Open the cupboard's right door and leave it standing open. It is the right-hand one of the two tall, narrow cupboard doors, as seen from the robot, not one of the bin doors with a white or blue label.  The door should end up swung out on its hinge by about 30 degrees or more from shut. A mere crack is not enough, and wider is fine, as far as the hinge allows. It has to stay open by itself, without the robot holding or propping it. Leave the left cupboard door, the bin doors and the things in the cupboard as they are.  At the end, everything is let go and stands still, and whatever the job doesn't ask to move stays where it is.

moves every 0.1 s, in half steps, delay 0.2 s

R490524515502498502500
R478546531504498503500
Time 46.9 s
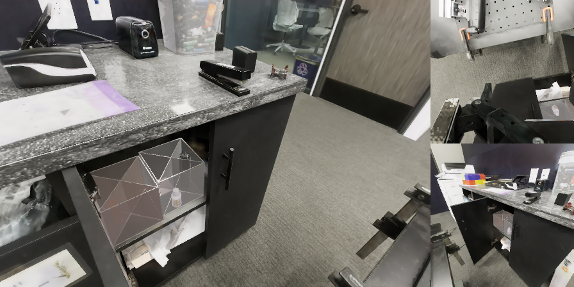C538 R555494287511599500408510461089e625399200

R471566542507496505500
R470580548507494505500
R472586552506494503500
R473586556506494503500
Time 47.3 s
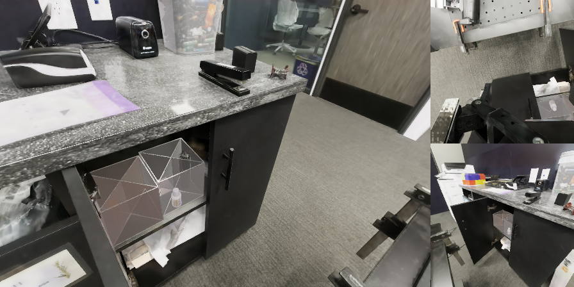C538 R552499291508600502408508461089e623399203

R480566547506494501500
R480566549506494503500
R478566551508494503500
R475572556509494505500
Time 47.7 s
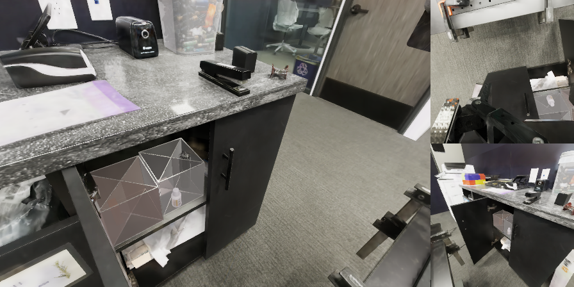C538 R547511298505600505409507459089e617397212

R482562545506494503500
R480566545506494503500
R476568549508494503500
R471572556508494503500
